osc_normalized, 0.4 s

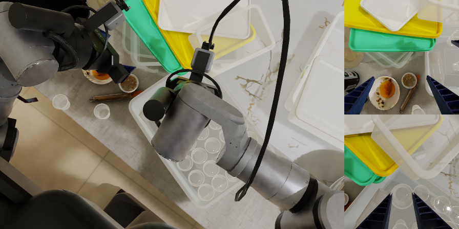R 402 133 105, 54 21 -82, 36 -93 0, 40. L 340 326 166, 55 -13 -82, -25 -97 -2, 103. Camera 173 41 821, 18 14 -97, 61 -80 0

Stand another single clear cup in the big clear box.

[0.021, 0.037, -0.068, 0.001, -0.004, 0.001, 0.29, 0.000, 0.000, 0.000, 0.000, 0.000, 0.000, -1.00]
